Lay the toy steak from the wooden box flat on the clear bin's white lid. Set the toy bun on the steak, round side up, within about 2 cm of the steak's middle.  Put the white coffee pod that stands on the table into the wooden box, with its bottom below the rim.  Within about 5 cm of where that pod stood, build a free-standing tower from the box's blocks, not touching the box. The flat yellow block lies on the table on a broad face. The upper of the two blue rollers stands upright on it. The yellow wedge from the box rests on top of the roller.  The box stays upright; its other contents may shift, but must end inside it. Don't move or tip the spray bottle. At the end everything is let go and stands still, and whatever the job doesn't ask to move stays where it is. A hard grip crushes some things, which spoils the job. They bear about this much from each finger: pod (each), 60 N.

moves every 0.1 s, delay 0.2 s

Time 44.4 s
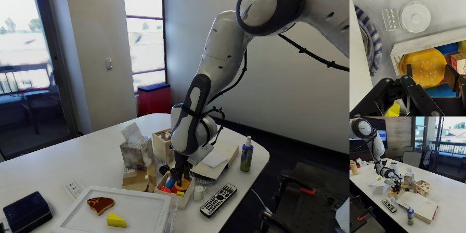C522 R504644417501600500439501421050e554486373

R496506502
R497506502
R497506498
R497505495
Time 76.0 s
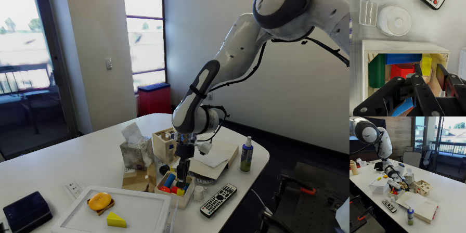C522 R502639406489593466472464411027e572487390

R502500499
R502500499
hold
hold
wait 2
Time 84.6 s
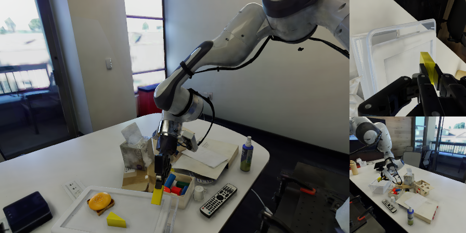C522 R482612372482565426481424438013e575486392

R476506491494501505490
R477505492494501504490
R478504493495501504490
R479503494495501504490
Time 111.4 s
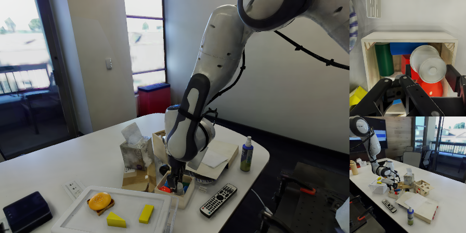C522 R498641407500600502460502408052e551484367

R502498499
R502498498
R502498498
R502498498
R501498499
R501497499
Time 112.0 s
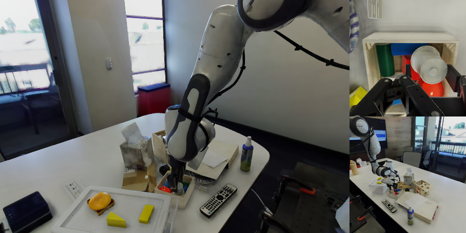C522 R498642407500600502460502408052e551484367

R500497500
R500497500
R500498500
hold
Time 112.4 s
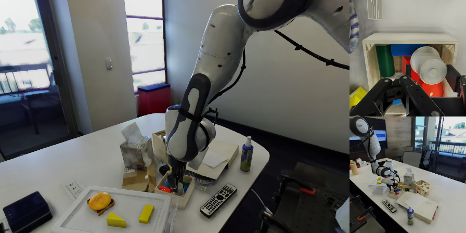C522 R498641407500600502460502408052e551483366

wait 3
R502494498
R505488497
R505468493
R505450490
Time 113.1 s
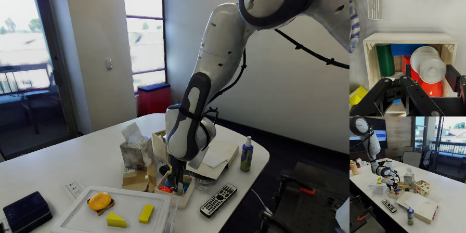C522 R498640407500600502460502408052e552482366

R497440480499497499508
R491437469498496498508
R485452460498495498514
R482469457499494498508
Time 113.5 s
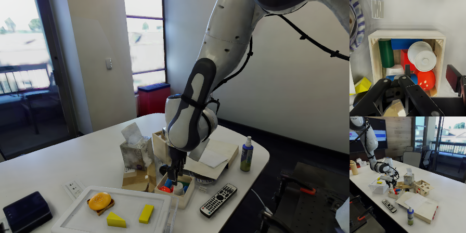C522 R497629404499600503461502408057e555474362

R482484458499494498507
R481496460499495498510
R479500462499495498510
R477502463499496498510
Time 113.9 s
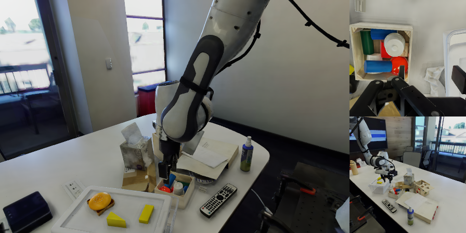C522 R491618392499600502466501406068e558466354

R474502463499496498500
R472503463499496499500
R471504466499496499500
R477505477499497499500
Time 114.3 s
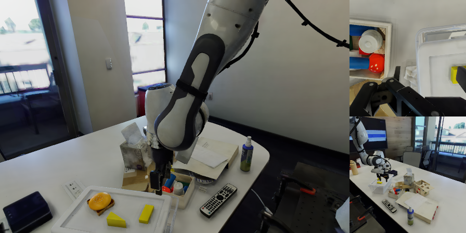C522 R485618379499600501470501405078e556466349

R479507482499497498500
R481509486499498498500
R481509487
R482510487499498498500
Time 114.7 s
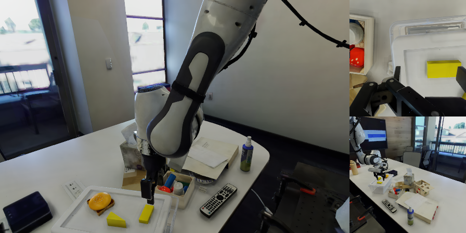C522 R480617370499600501473500404078e555466345

R483509488
R485509490
R486508492
R487508494500498499500
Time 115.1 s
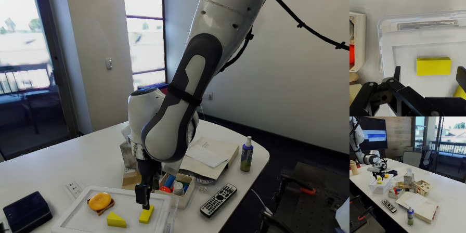C522 R477618366499600500474500404078e553467344

R488508495
R489508496
R489508496
R489507497
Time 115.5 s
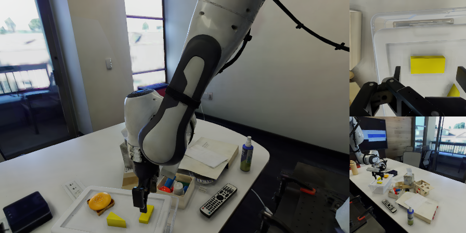C522 R475618364499600501475500403078e552468343

R490507498
R490507498
R491507499
R492507500
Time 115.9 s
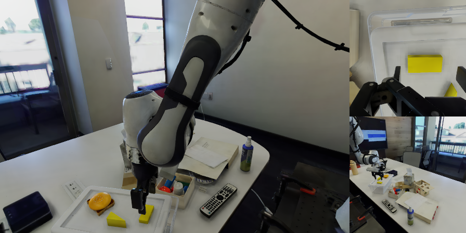C522 R475618363499600501475500403078e552468342

R492507500
R492507500
R493507500
R495505500
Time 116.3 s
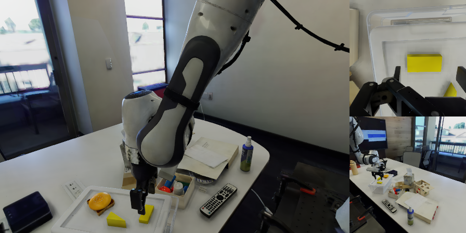C522 R474618363500600501475501403078e552469342

R497503500
hold
hold
R502498501
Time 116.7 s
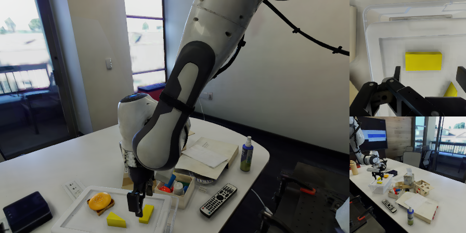C522 R472620363500600501476501403078e550471343

R502498501
R502498500
R502498500
R502498499
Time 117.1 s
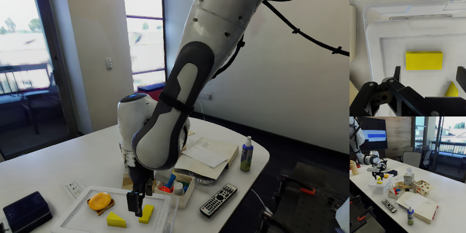C522 R472620363500600500475501403078e550471343

R502498499
R502498499
R502498500
R502498500
R502498500
R502498500
R502499500
R502499500
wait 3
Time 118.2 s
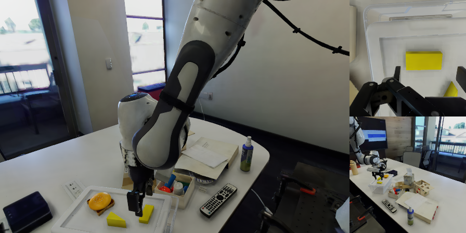C522 R472620363500600500475500403078e550471343

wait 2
R500504500
R500508500
R500512501
R499515501
R497518501
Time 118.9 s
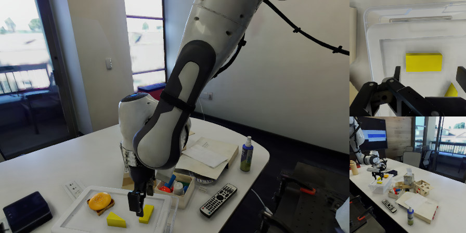C522 R473620363501600500475500403078e550471343

R496520502500499501500
R494520502
R492520503
R491518502
